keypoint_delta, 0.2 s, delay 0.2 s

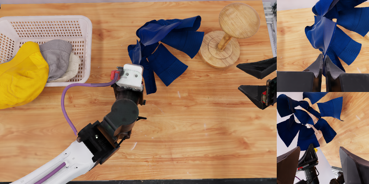R 278 572 209, -43 59 68, 30 81 -51, 72. L -7 618 233, 21 19 96, 98 -5 -21, 4. Camera 823, 0 96 28, 100 0 0

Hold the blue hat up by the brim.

R487496507481485494481497496 L486477495512459500528480498
